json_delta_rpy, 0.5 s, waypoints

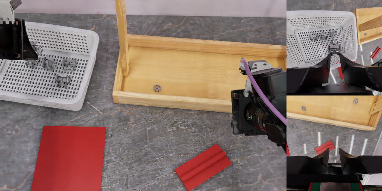R 271 -233 173, 56 5 -82, 11 -99 1, 36. L 454 327 176, 54 -37 -76, -23 -93 28, 31. Camera -23 -3 841, 47 2 -88, 3 -100 0

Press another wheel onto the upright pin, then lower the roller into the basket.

{"right": {"rotation": {"roll": 0.0, "pitch": 0.0, "yaw": 0.1}, "grip": 0.43}, "left": {"position": {"x": 6.0, "y": 14.8, "z": -93.5}, "rotation": {"roll": 14.2, "pitch": 0.7, "yaw": -7.0}, "grip": 0.00}}
